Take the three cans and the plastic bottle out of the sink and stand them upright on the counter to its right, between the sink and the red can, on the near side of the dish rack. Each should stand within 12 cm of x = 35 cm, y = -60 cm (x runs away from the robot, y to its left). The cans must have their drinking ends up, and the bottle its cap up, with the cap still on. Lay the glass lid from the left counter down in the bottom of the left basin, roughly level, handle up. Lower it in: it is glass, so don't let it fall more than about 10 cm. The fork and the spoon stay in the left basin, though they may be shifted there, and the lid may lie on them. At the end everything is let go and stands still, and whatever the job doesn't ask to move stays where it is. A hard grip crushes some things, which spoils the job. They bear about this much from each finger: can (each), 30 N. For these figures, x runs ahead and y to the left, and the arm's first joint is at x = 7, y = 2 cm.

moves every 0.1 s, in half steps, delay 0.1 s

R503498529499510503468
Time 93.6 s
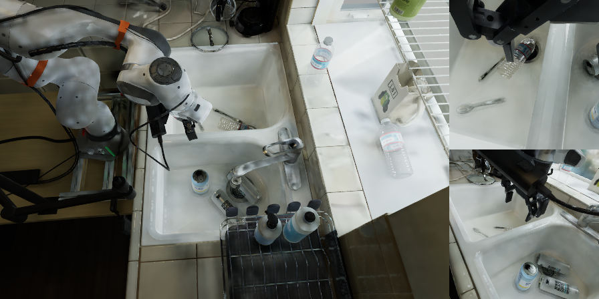C563 R470710376505597522475480595086e353612386

R509496559496520505468
R512494586496530508471
R513494602496534508481
R516494605497536507491
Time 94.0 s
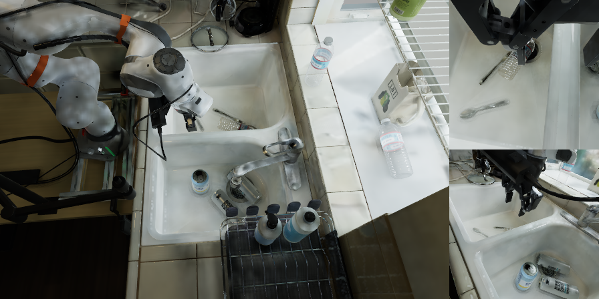C563 R471710385503598519485481597055e354611387

R515494601496538505500
R515494598496538505500
R515494598496538505500
R517496600496538505500
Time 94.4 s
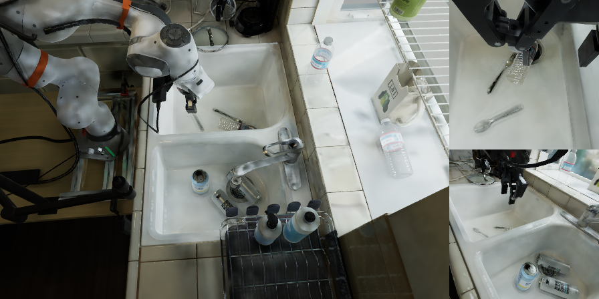C563 R472709400503599516503484599055e354611390

R519496600496540505500
R522494601496540505500
R524492600498538504500
R525490601498538504500
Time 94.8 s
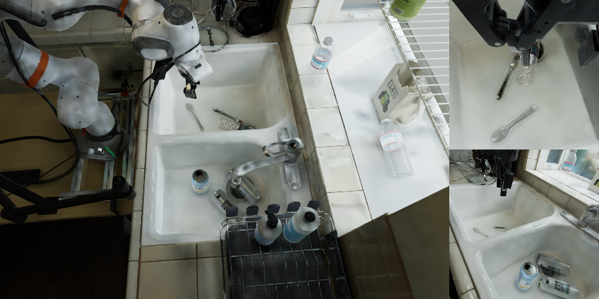C563 R473709415503599513521487597055e356610393

R525490601499540506500
R524492604497540507500
R524492604497538507500
R524492607497538507500
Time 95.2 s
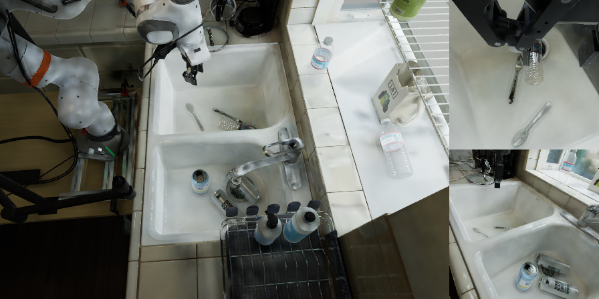C563 R475708430503600509541490591055e360609396

R524492607499538506500
R522492608499540506500
R521492609499540506500
R519494608499538506500
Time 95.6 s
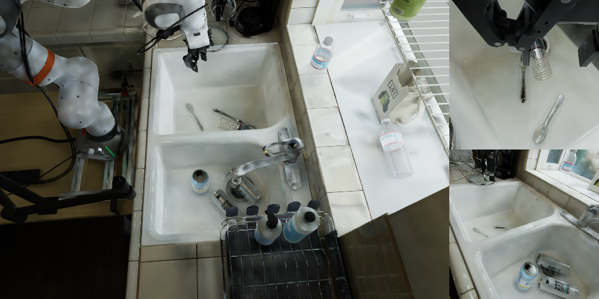C563 R476707443503600507555492583055e366608399

R519494608499538506500
R519494608499540506500
R521494606499540506500
R522494604497540507500
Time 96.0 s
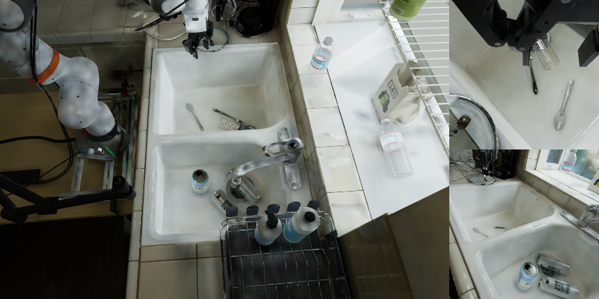C563 R477706459503600506570494572055e373607402

R524496600496540505500
R523496598494538506500
R521500599496538508500
R519502600496540508500
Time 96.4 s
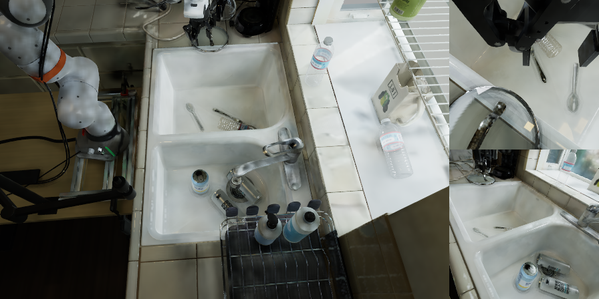C563 R478706473504600504581495558055e382607405

R518504599496540508500
R517512597496540508500
R515518591496536508500
R513520583496532508500
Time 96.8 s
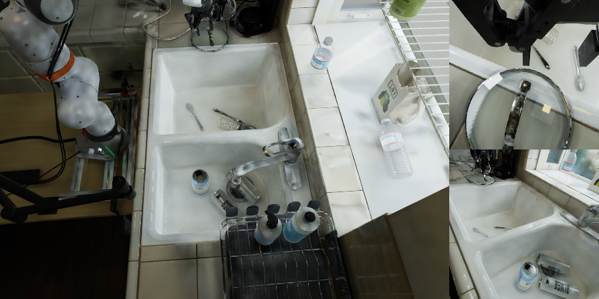C563 R480708489503600502592496540055e394609408

R510520573497528507500
R509514559497522507500
R507514546497518507500
R506512537496514505500
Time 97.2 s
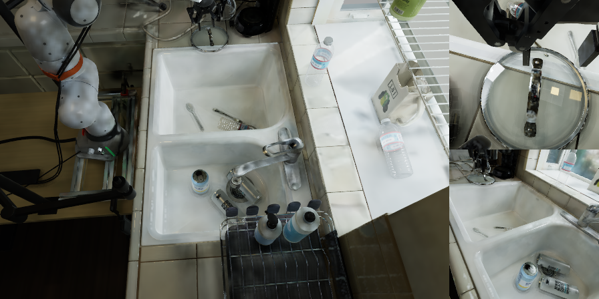C563 R481712496502600502595497531055e402611409

R503510529496512505500
R502508525495510503500
R503506522495510503500
R502506521497508502500
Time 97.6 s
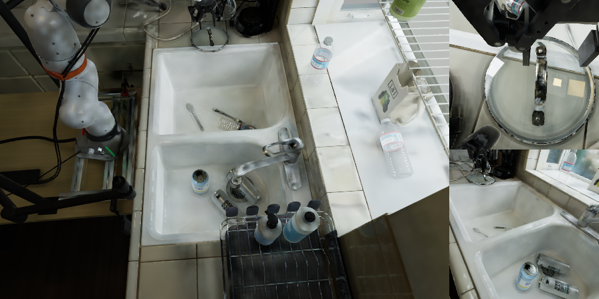C563 R481714500502600502596498527055e407612411

R502506521497508502500
R502506518497508502500
R502502513497506502500
R502498511
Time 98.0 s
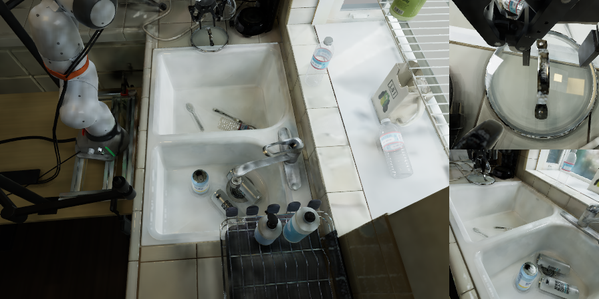C563 R481715502501600501597499524055e409613411

R503496505
R503494505
R502494503
R502494503
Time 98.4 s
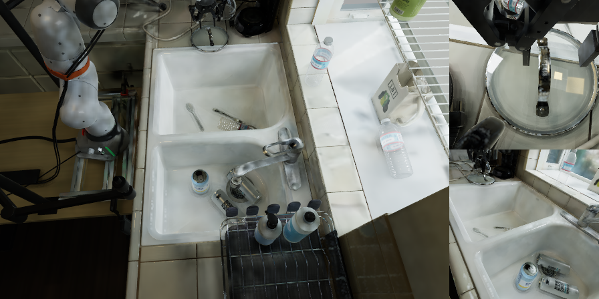C563 R481715502501600501597499524055e410614412

R501496502
hold
hold
hold
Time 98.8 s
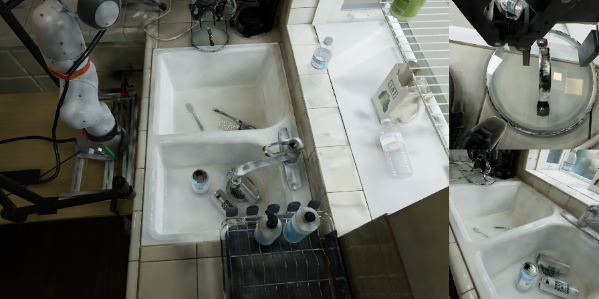C563 R481715503500600500597500523055e410614412

hold
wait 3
R506510498
R512522497499500503500
R512538499
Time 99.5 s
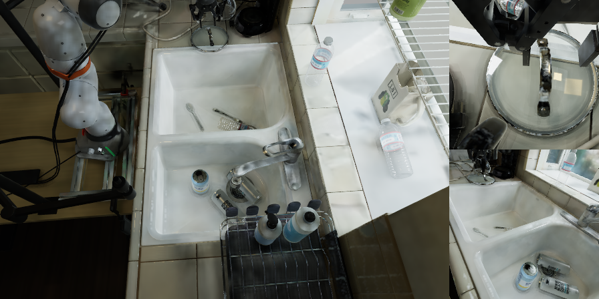C563 R482716502500600500597500523055e411615412

R508548502
R506546506
R504540509
R505524511
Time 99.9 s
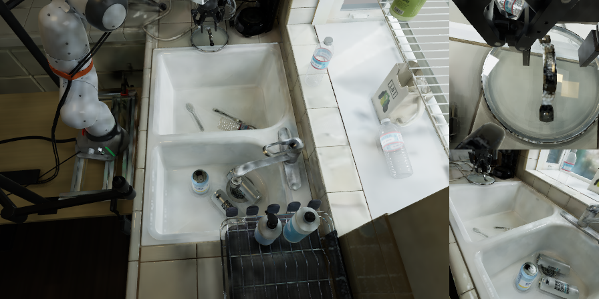C563 R482722501497600498597503523055e414616413

R505514511505500497500
R506506508505500497500
R506504508507500496500
R506502508507500496460
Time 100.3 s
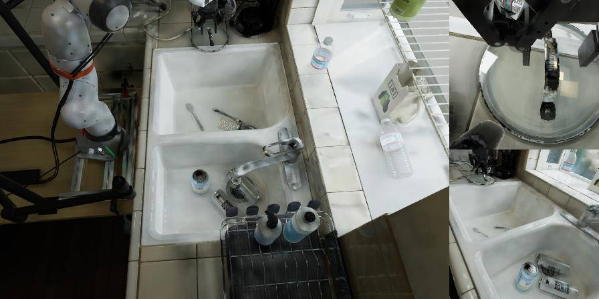C563 R482723501497600498597503523054e415617413

R506502508505500497460
R502504503503500498460
R500504500503500498460
R499504498502500499466
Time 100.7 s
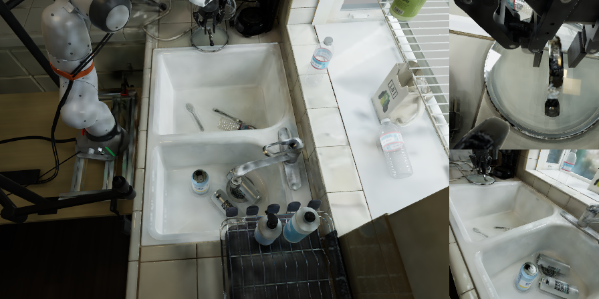C563 R483723503499600500597501523020e415617413

R498502497500500500476
R498498497500500500484
R498498497500500500484
R496462466500496500484
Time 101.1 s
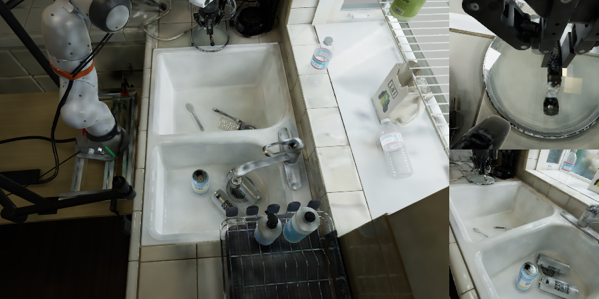C563 R483724503499600500597501523016e415616413

R497424435500492500490
R496424437500492500490
R496432447499494498490
R489454469
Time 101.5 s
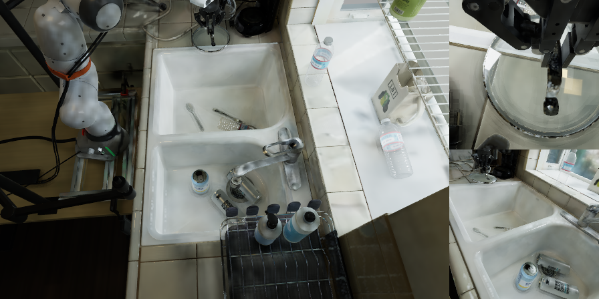C563 R485717496500600501597499524016e410614411

R483474482498494501490
R485482488498494504490
R488484493498494504490
R494482494
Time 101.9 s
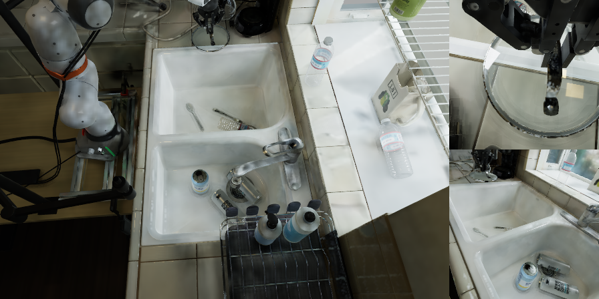C563 R483716495500600500597500525016e407612410

R498484497
R500488500
R501492502
R502496503
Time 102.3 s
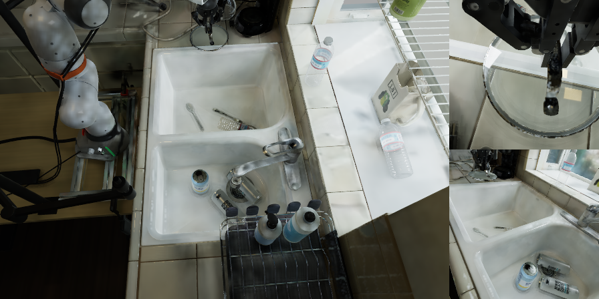C563 R483714494500600500596501526016e406612410

R503500505
R502502506
R501502504
R501504504
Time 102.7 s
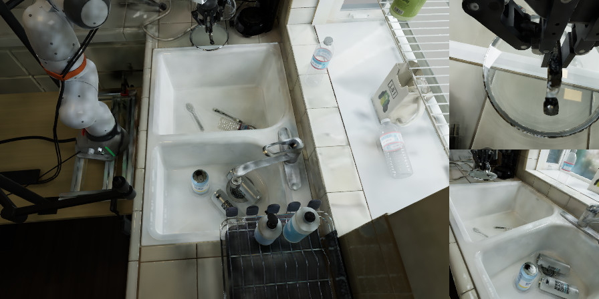C563 R483714494500600500596500527016e406612410

R501504504
R502504503
R502504503
R502504503
R502502503
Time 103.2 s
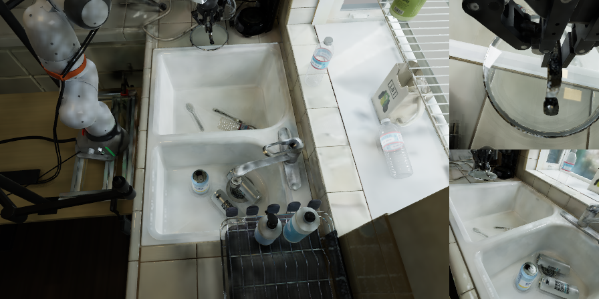C563 R483714494499600500596501527016e406612410

hold
hold
hold
hold
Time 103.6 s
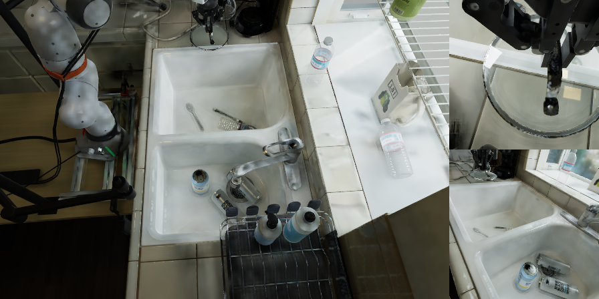C563 R483714495499600500596501527016e406612410

hold
R498492468500494500490
R496486440502484499490
R492478414502478499490
R488480392501472497490
R481486383499470496490
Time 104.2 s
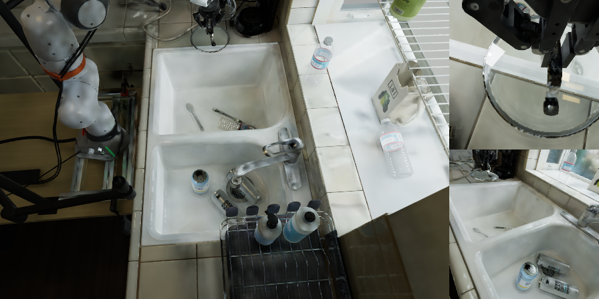C563 R484713488497600501594502535016e403611408

R476492379498468494490
R473506381500464493490
R474514383501462494490
R477520388503462493490
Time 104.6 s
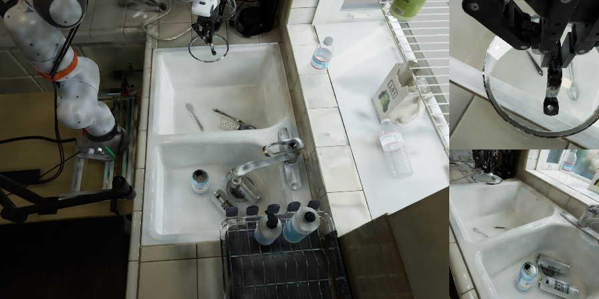C563 R481713471495600500584504554016e393608406

R480534395504462492490
R481546404503460491490
R478564418503458491490
R477576431502458492490
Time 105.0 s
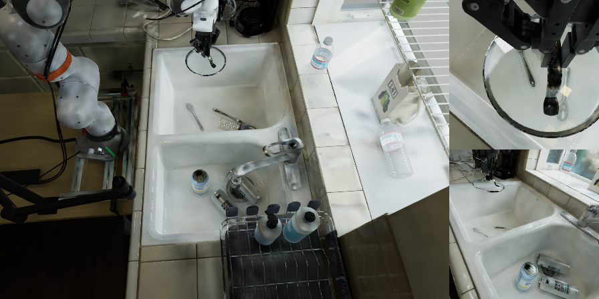C563 R479719460495600499573504568016e388607404

R476586451503458493490
R477592462503458493490
R481592472503460493490
R483598482501460494490
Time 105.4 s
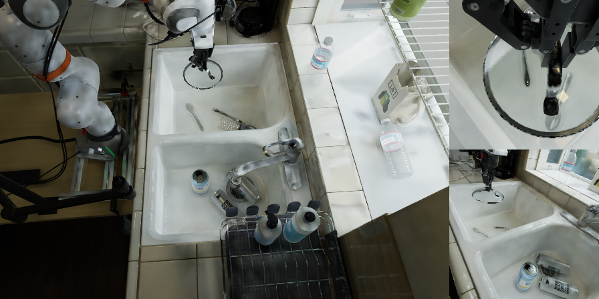C563 R475731454495600499558503581016e388607404

R487602487500462493490
R487602492501462494490
R485604496501464494490
R484604498502464496490
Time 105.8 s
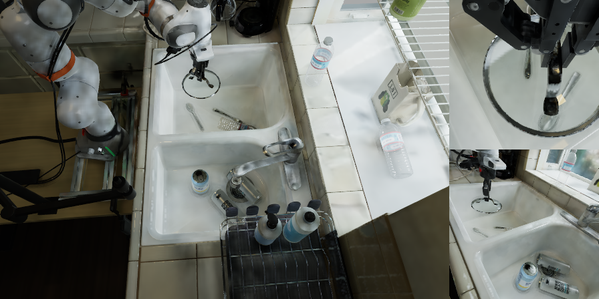C563 R473747453496600498541504591016e397609405

R484604501502464496490
R483606504504466495490
R483606504505466497490
R483606504505468497490
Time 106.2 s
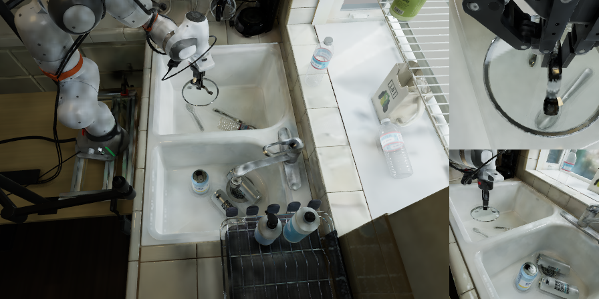C563 R471760454497600498527503596016e407612405

R485602503503474498490
R488594503503478498490
R489582505505484497490
R492568510505490497490
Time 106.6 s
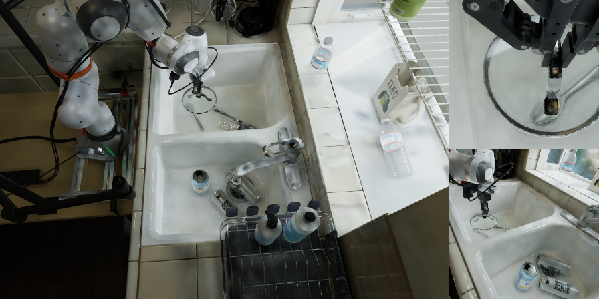C563 R469773453496600498515503599016e419617407

R495550511505494497490
R498540511504496495490
R498532508
R498528508
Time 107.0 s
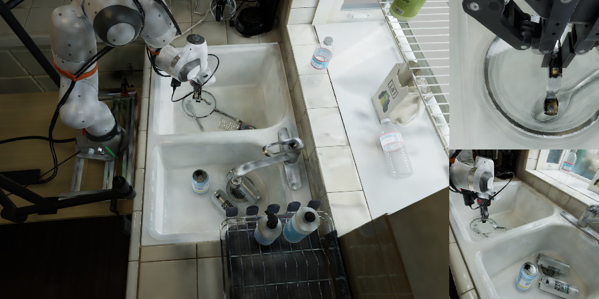C563 R468780454495600498511502599016e425621408

R497524507
R497522507
R496522505
R496522505
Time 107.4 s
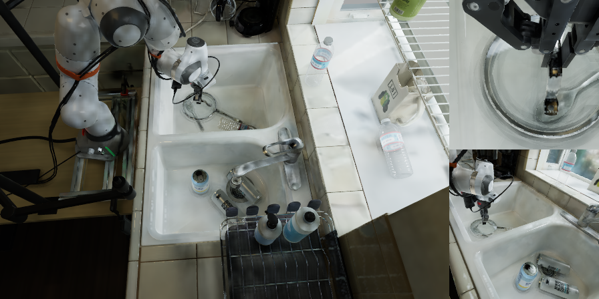C563 R468784454496600498511502599016e428623410

R496516505
R496512505
R493510504
R492510506
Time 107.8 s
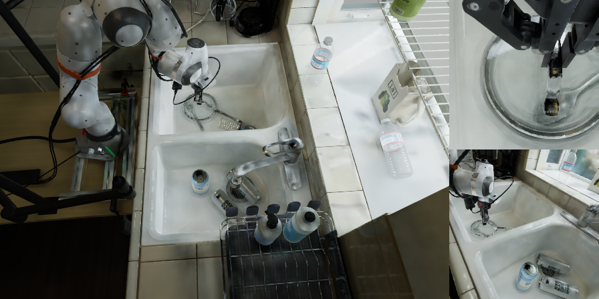C563 R469784454496600498511503599016e429624410

R491510504
R491510504
R491510504
R487510502
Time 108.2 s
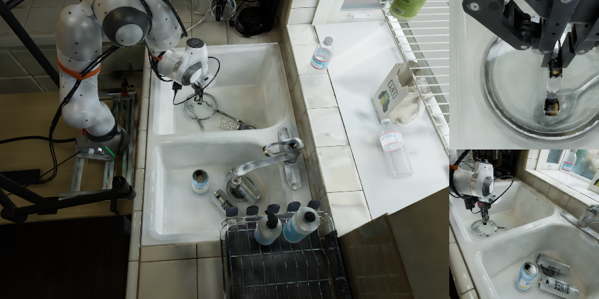C563 R470784454498600498511502599016e428624411

R486510500
R486510500
R486510500
R486510500
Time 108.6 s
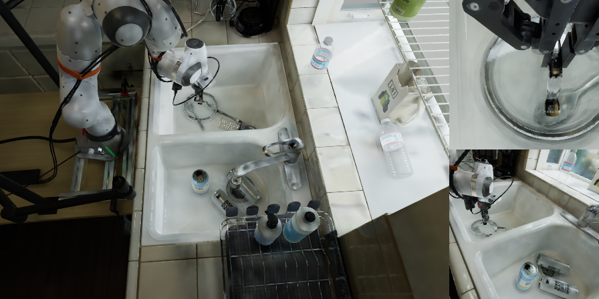C563 R470785455499600499511501599016e429624411

R486504500501500502540
R486500500501500502540
R486500500501500502539
R487496499501500502531
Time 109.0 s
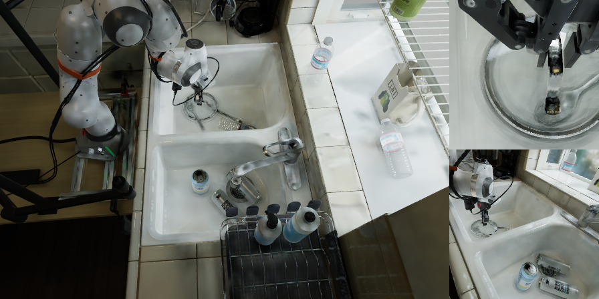C563 R469785455498600499511501599034e429624411

R500452493499502503521
R511408488499504506512
R535402469497506509500
R556408448493506512500
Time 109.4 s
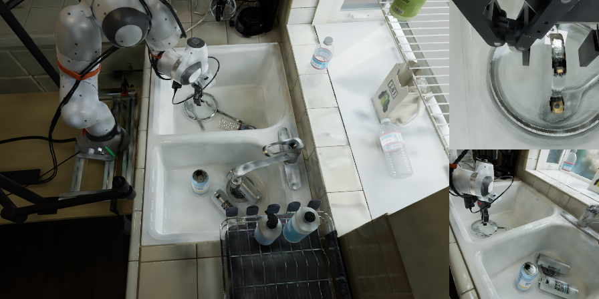C563 R471780456496600501515500599055e427623409

R566434434492506513532
R568458433492506517532
R566474436495506521529
R567486443497508524520
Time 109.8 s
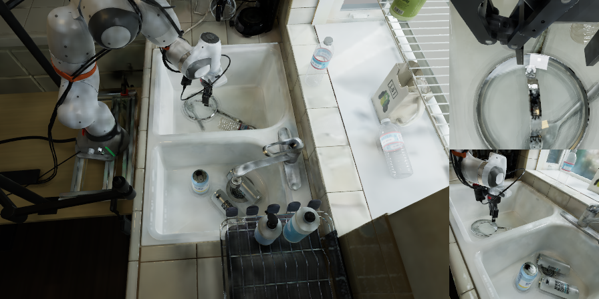C563 R484772445491600497521505598081e426621404

R571494445498508526511
R574500448501508526500
R575508450501508526500
R574514452502508525500
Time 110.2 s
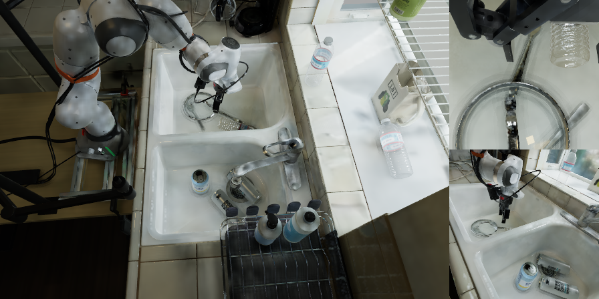C563 R494772437483598496526509596087e431624401

R571516455503508527500
R567524457505508525500
R561526461504508524500
R552526470505506521500
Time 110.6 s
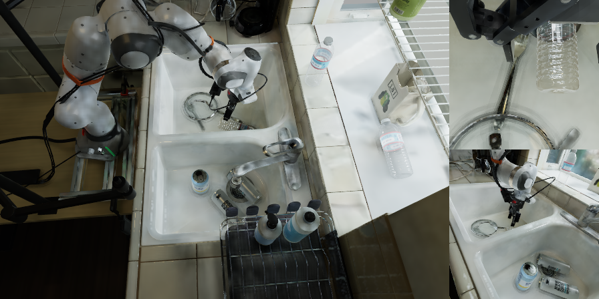C563 R505776428474597496531512594087e439632398

R541522479506504520500
R529512490507502517500
R523506492507502514500
R520500494506500513500
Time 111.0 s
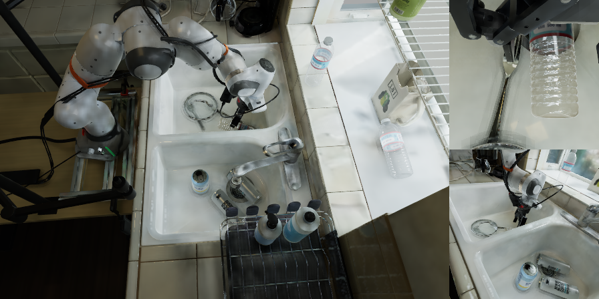C563 R511781424469595496533514593087e446639397

R516496494508500512500
R511494495508500512500
R509494496508500512500
R508492494508500512500
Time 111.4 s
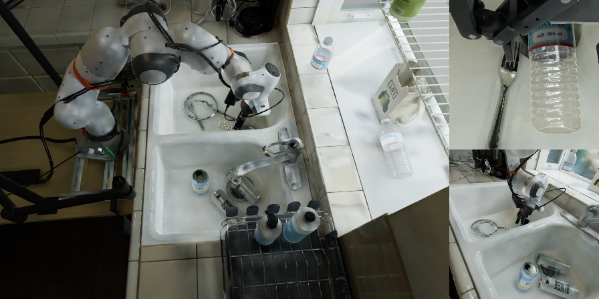C563 R513783422467594497534515593087e448643397

R509492496507500510500
R506490498507498510500
R501488502507498510500
R498484504508498509500
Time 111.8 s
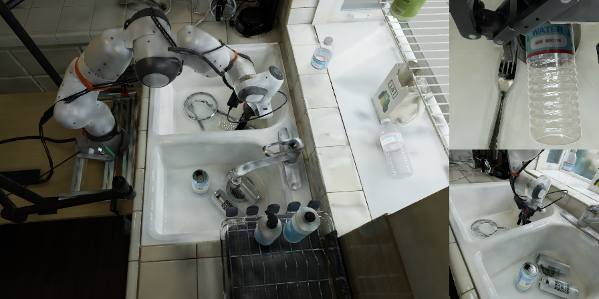C563 R515785421466594497535516592087e450645396

R496482505507498507500
R494480506507498507500
R493480504507498507500
R495482503506498506500
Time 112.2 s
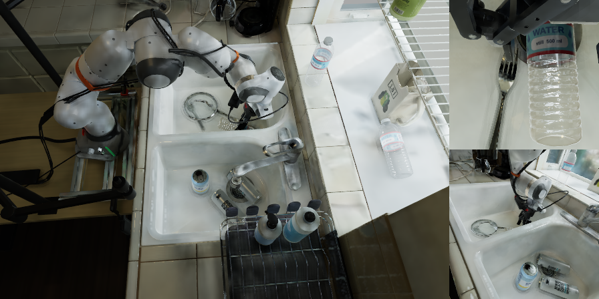C563 R515784421464593499534515593087e450646396

R497486502
R497492502
R497494502
R495496503
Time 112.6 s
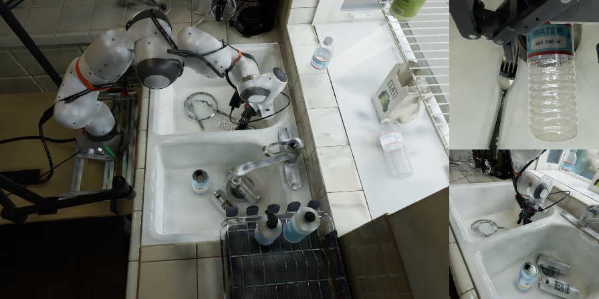C563 R515783421463593500534514593087e450646396

R497496502
R497496502
R497496499
R496496498
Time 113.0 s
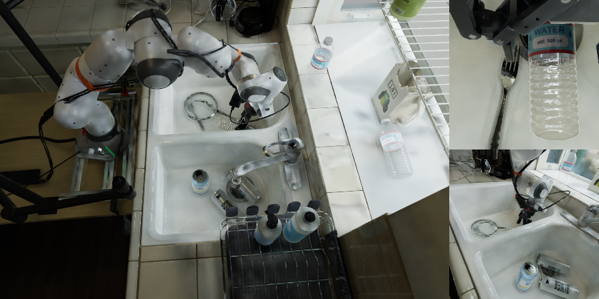C563 R515783422463593500534513593087e450645396

R496498498
R496498498
R496500498
R494500499
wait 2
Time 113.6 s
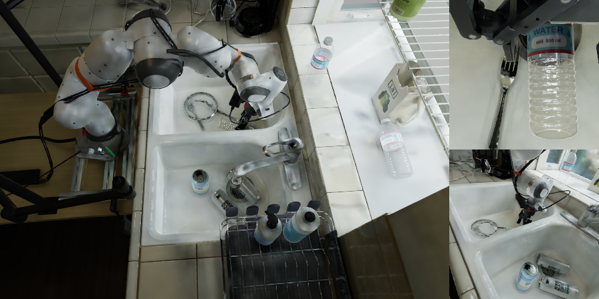C563 R514782422462593500534514593087e450645396

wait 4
R503502501
R497524495499494498500
R491546490498488497500
R488562489498490497500
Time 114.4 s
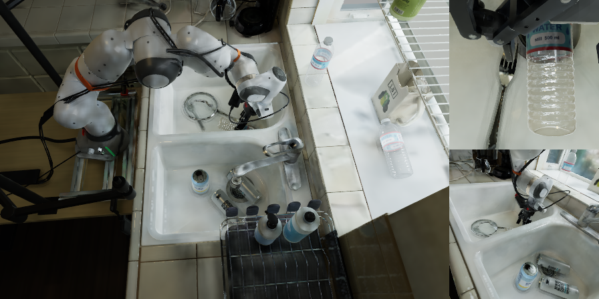C563 R513783421462592500533514593087e450645396

R491576490499490496500
R498572489501492497500
R503564491501492497500
R509546492498494497500
